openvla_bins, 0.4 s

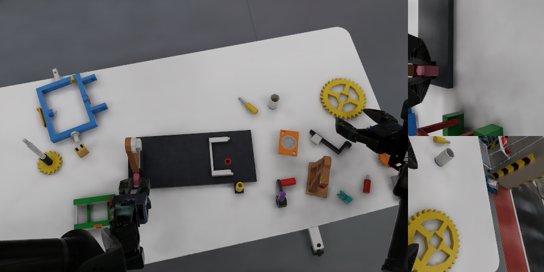R 381 -66 1124, -46 -49 74, 89 -23 39, 96. L -178 114 1095, -5 -40 91, -100 6 -3, 14. Camera 1099, 0 -37 -93

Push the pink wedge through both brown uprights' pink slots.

128 128 128 128 128 128 255 128 126 130 126 128 129 0
